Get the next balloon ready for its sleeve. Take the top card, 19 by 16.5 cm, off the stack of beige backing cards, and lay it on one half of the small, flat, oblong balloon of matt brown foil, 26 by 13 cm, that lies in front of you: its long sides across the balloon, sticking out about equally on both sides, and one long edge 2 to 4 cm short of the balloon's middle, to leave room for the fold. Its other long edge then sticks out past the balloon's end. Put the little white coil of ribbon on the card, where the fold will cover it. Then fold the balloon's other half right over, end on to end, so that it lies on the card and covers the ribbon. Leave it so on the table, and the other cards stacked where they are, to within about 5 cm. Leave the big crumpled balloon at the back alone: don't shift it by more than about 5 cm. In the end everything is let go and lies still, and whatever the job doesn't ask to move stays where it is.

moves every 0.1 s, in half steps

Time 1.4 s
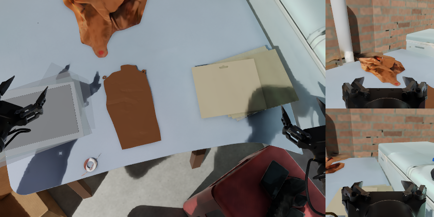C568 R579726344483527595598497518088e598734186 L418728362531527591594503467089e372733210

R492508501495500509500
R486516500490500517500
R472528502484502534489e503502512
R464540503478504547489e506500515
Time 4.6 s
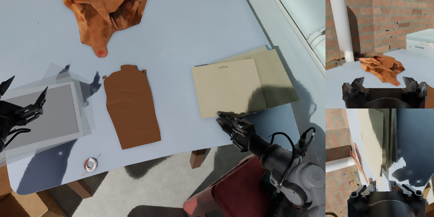C568 R535769352435531570506593464027e600736210 L418728362531527591594503467089e372733210

R474502536500500500492
R485502522500500500492e507492527
R495502509498500498476e520480516
R500500502498500498480
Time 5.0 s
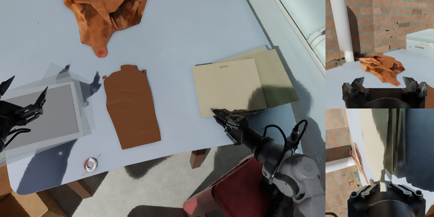C568 R532769356435531569506593464011e600736215 L418728362531527591594503467089e372733210

R502498500500500500490
R502508498500500498495
R502508498498500498495
R502510498498500498495
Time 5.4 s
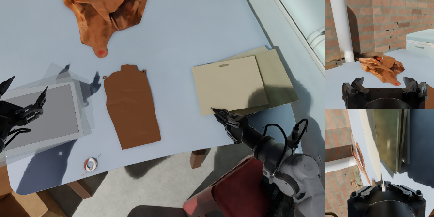C568 R532767357435530570506593465006e600736216 L418728362531527591594503467089e372733210

R502510498
R502510498
R502508498
R502508498
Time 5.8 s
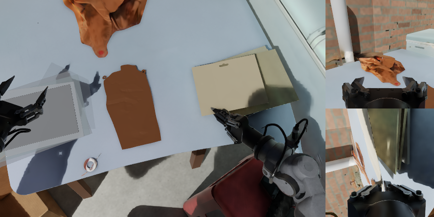C568 R532767357435530570506593465006e600736216 L418728362531527591594503467089e372733210

R502508498
R502506498
R502506498
R502488500506500501495
R500468500514500502495
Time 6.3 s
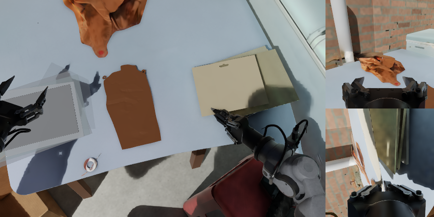C568 R532767356435529570506594467006e600736215 L418728362531527591594503467089e372733210

R498436502527500505495
R493408505537500505496e512488486
R457432481529498506500e510492481
R422462457519496504500
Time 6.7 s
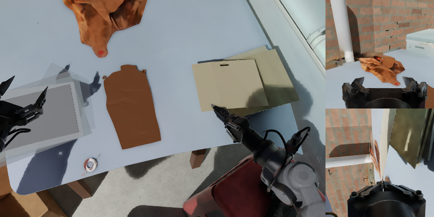C568 R528757354435515574505599484002e601735211 L418728362531527591594503467089e372733210

R389484435511494505500
R378484431511494507500
R372486426509494507500
R374488427509494505500
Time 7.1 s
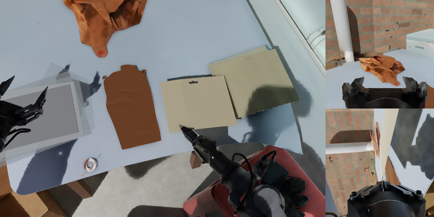C568 R505760340433511573505599489002e595740204 L418728362531527591594503467089e372733210

R376484427511494505500
R378486429509496507500
R382488430509496507500
R385490434509496507500
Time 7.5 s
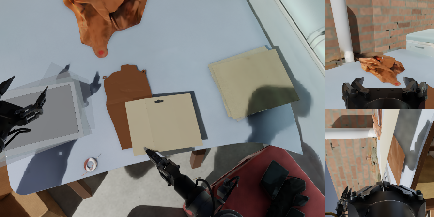C568 R484761327431508572504600494001e588746198 L418728362531527591594503467089e372733210

R409504451507496505500e445530477
R429516465505498505500e449526482
R456520483504500503500
R464516488
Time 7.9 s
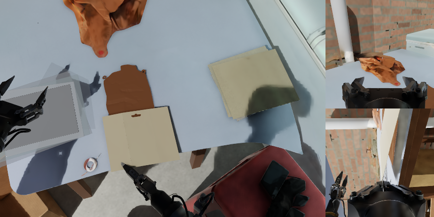C568 R468767318429505571503600496002e578751195 L418728362531527591594503467089e372733210

R484502500
R495488505
R503482508
R503480508
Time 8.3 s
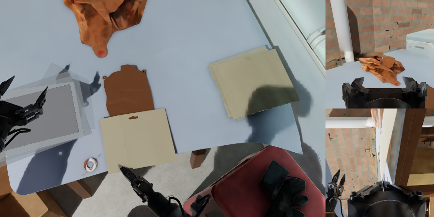C568 R466769317429505570503600496002e577751195 L418728362531527591594503467089e372733210

R501480508
R501480508
R503484506
R502490504
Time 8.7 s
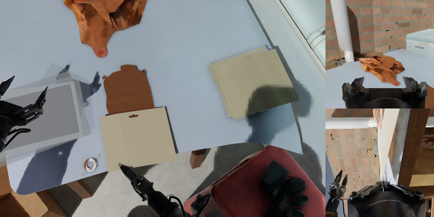C568 R467767318429504571502600497002e577751195 L418728362531527591594503467089e372733210

R500496502
hold
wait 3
R498512498502500502500
R496524497504498501500
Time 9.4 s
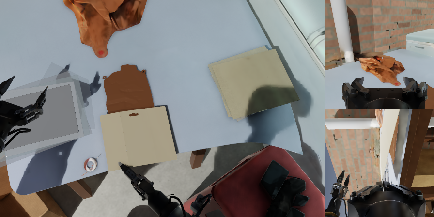C568 R467766318430501571501600499002e576751195 L418728362531527591594503467089e372733210

R496538497
R498534498
R498522496500500500514
R498514496500500500513
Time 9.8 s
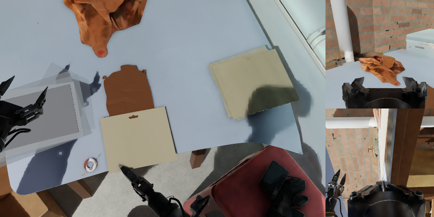C568 R466772318429501571501600500007e575752196 L418728362531527591594503467089e372733210

R498510496500500498510
R498506498
R498506498
R498506496
R498506496
R500504498
R500504498
R500504498
R500504498
R500504498
R506504485 L507508489494502503500
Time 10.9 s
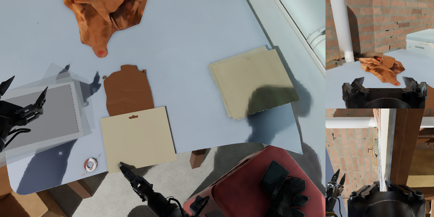C568 R466772318429501571501600500013e576752195 L418728362531528591594503466089e371732210

R515504472 L513516478491504505500
R524502463 L532532454481508510492e456444489
R525498461 L546548434470512514492e439418494
R532484480498494484500 L560560418462516521487
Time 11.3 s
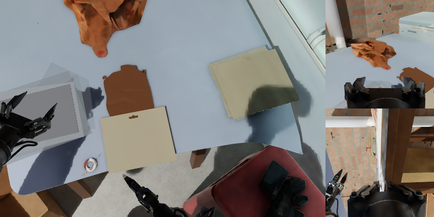C568 R470775310428505570505600498013e581748192 L424736351534545582592503461081e363720210

R534476500496488468500 L561564412462516521491
R543452523499484458500 L565570405461518523488e426324554
R541448525496480452500 L563572405459518523492e447330577
R544444529498480450496 L561570406459518523488
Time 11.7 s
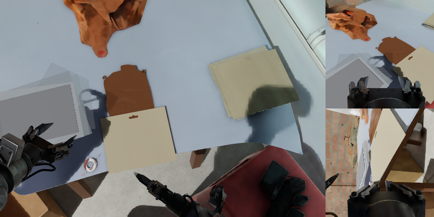C568 R478773312426530561533594494013e592742198 L435748336534568565587503451069e351691219

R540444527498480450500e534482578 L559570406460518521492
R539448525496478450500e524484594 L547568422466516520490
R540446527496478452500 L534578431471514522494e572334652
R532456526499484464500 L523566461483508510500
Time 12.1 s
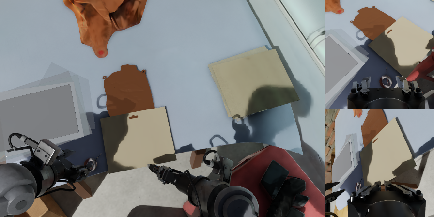C568 R488766316437562546569572497008e598738218 L447762319530586542581500442058e358649249

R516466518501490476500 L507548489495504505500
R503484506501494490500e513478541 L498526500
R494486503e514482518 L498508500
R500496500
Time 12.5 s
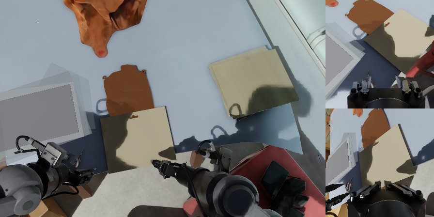C568 R489764317440567544575567499008e600735226 L447767318529587540581500441057e360648255

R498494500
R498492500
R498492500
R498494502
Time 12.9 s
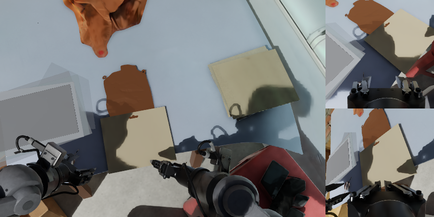C568 R489763317440567544574567499008e600735226 L447767318529587540581500441057e360648255

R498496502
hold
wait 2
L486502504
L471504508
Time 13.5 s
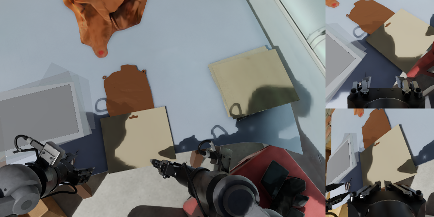C568 R489763317440567544574567500008e600735226 L445767319529587540580501441057e360648253

L441510515
L418512520e476512439
L434528518e491500475
L459540511
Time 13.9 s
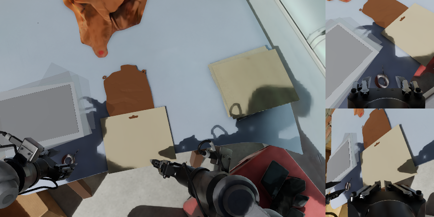C568 R489763317440567544574567500008e600735226 L433771323529587541581501441057e356651246

L484540498498498500495
L493534495496498501495
L502518498498500500484
L502508500500500500486
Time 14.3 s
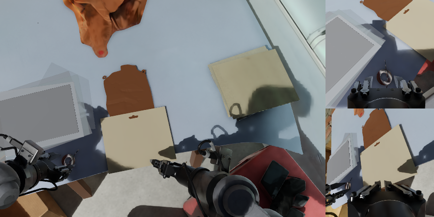C568 R489763317440567544574567500008e600735226 L432776323528587540581501442046e357652249

L502502498500500500475
L501502496498500500482
L501502496498500500489
L501502496498502500490
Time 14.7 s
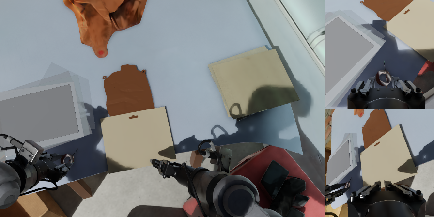C568 R489763317440567544574567500008e600735226 L432776323528587541581501442035e357651249

L501502496500502498490
L499502496500500500490
Le505492505
Le505492507
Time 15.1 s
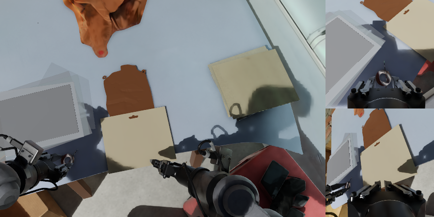C568 R489763317440567544574567500008e600735226 L432776323528587541581501442035e357651249

hold
hold
hold
L500486498
L500468498
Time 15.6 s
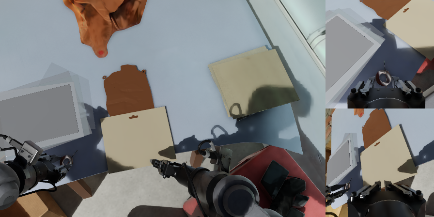C568 R489763317440567544574567500008e600735226 L431775321528588539581501441035e358650249

L518444514502504498490
L532430526504510498490
L567448548504524499490e544444563
L597472564504536499490e573442616
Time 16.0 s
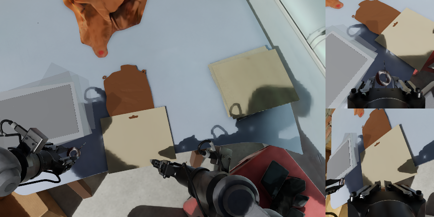C568 R489763317440567544574567500008e600735226 L441766326533587535574499432035e363643254

L612492573502542502490
L614496574502542500490
L619494578504542499490
L617496580504540499490
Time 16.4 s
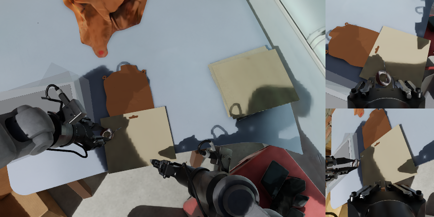C568 R489763317440567544574567500008e600735226 L463765339542587524550499413035e381638277

L606502571504536499490
L589508563504530499490
L551528538502516500490
L523542521502506500490
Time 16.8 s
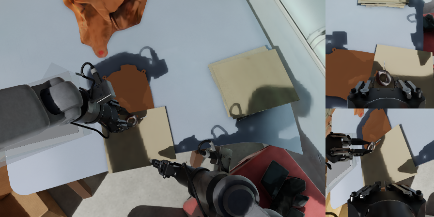C568 R489763317440567544574567500008e600735226 L477769348546587517535500406035e395640290

L507536505502502500506
L507520505e499520508
L507504505502500498514e496512502
L507498505502500498512
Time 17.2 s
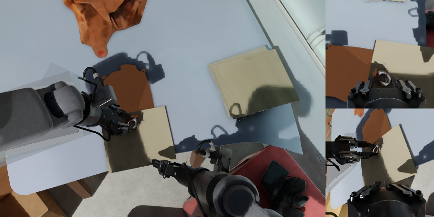C568 R489763317440567544574567500008e600735226 L477774348546587517534500406037e395644292

L507496505502500498508
L507496505
L507494505
L507494505
L504496503
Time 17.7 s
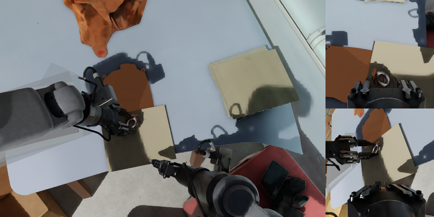C568 R489763317440567544574567500008e600735226 L477774348546587517534500406046e395644292

L502496504
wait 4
L500482500
L500466500
L497456525498504502500
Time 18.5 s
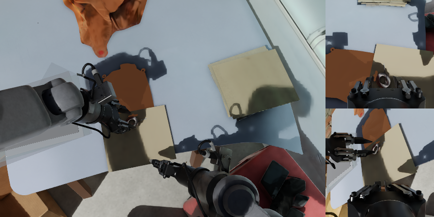C568 R489763317440567544574567500008e600735226 L477769349546587516534500406046e396642292

Re518478512 L494458549497506504500
R496504513e511482523 L487474602499508506494
R493512525 L482494629497510508494
R480522549 L474506646497510510490
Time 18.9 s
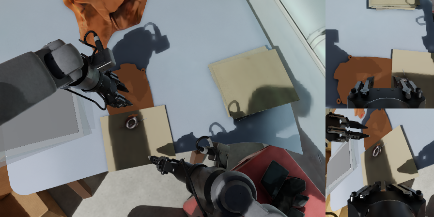C568 R488763320440567544574567500008e601733229 L476765363544589510528497404042e404643296

R472528566 L476506648497510510493
R469530576e466506567 L476508644499510510492
R471532576e470496568 L475510638499508510495
R481526561 L479524591501504506500
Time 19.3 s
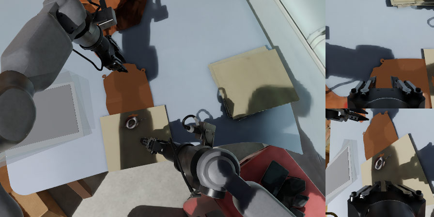C568 R481768335439566544574567500008e593736241 L472766391539592503519495402032e425662307

R487520542 L486536550e538586513
R494512519 L490530515
R499506506e505490511 L502510502
Re509488507
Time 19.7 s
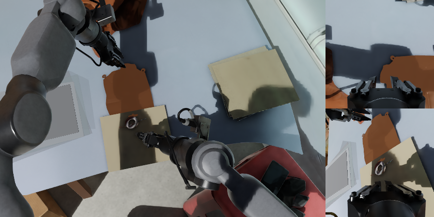C568 R479770339440566544574567500008e590736245 L470770395539592504519496402032e429671309

R504502501
R504502501
R502502502
R502502500
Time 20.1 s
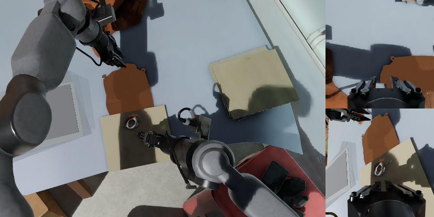C568 R479770339440567544574567500008e591735245 L471770395539592504519496402032e429671309

hold
hold
hold
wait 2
R500508502 L498512502
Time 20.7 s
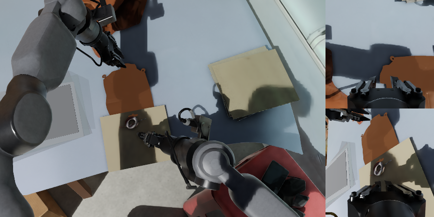C568 R479770339440567544574567500008e591735245 L471771395539592504519496402032e429671309

R501516506 L499522504
R502520504 L498530502
R500518500e509488507 L498528502
R498516498e511484509 L498516502500498500483
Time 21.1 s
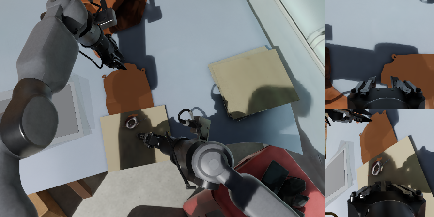C568 R479773339439566544574568500008e592734246 L471775395539592504519496402032e430676309

R504512501 L498508500500498500483
R504510499 L498510500500498502474
R504510498 L496510501500500502482
R504510498 L497510494498500500491
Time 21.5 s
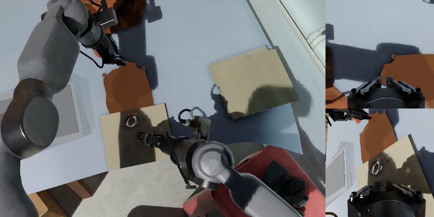C568 R479773340439566544574568500008e593733247 L471775396538592505520497402010e431676309

R504510498e507492505 L497508494498500500491
R504508498e507492505 L497508494498500500491
R502508498 L497508494
R502508498 L497508494
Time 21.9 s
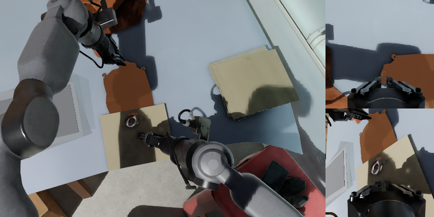C568 R479773340439566544574568500007e593732247 L471775396538592505520497402010e431676309

R502506498 L498506496
R502506498 L498506496
R502506498 L499506496
R502506498 L499506496
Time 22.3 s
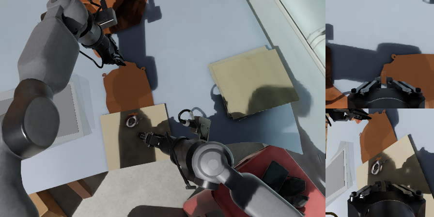C568 R479773340439566544574568500007e593732247 L471775396538592505520496402010e431676309

R502508498 L499506496
R502508498 L499490496
R502506498 L499476496
R502506498 L503454492496500501491
R502506500 L503442492
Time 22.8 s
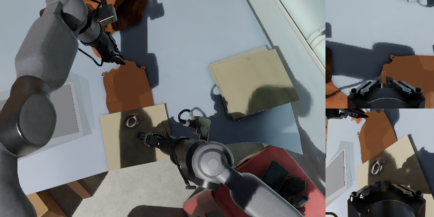C568 R479773340439566544574568500007e594732247 L471770395538593503520495402010e430671309

R502506500e507488507 L506428483496500499491
R502508498e509486509 L505422473496500497491
R504508498 L507418463496500497491
R504506498 L512420452496500499491
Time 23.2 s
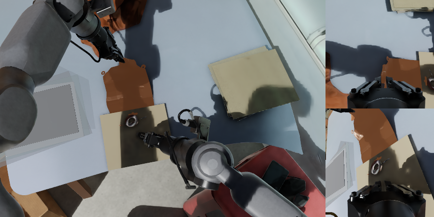C568 R479773340439566544574568500007e594730248 L472758390539592500521491403010e425659307

R504506498 L517430439496502499491
R504508498 L520438433496502497491e448432468
R504508498 L518452423494500497491e445442467
R504506498 L524460418494500497491
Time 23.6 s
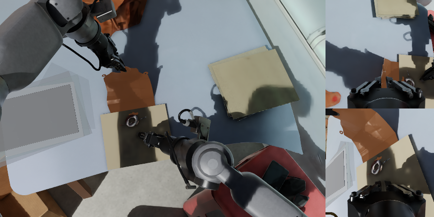C568 R479773340439566544574568500007e595730248 L474747377539592496521487403010e416645301

R502506498e507490507 L525474412496502497491
R502508498e507488507 L525486412496502497491
R501508496 L523504408494502497491
R501508496 L523516408494502497492
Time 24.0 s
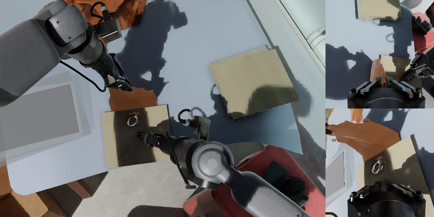C568 R479773340439566545574568500007e595729249 L478744360540591493520484403009e408637295

R503492496 L518530417492502499492e494476485
R503476496 L515538428494502499492e505478491
R523456471 L509542442496500501492
R538438447 L504544449
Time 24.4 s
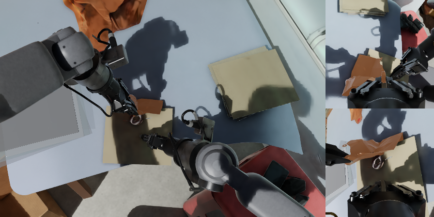C568 R481770337440567543574567499007e598727248 L482751346541590490520480404009e406634293

R553430425 L505546457494500499492
R553428411 L505548461494500499492e511508509
R555430412 L504554471e518510512
R548434417 L500558472496500501492
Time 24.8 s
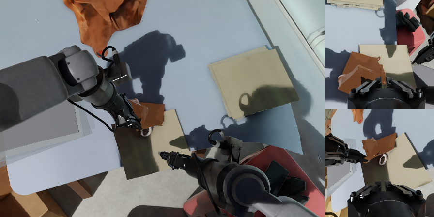C568 R494758321441567544575567498007e612716234 L484760339543589487519477405009e407636294

R533450441 L496556480
R517466462 L490556483494500503492
R506482481 L487542492
R499490494 L485530496499500506493
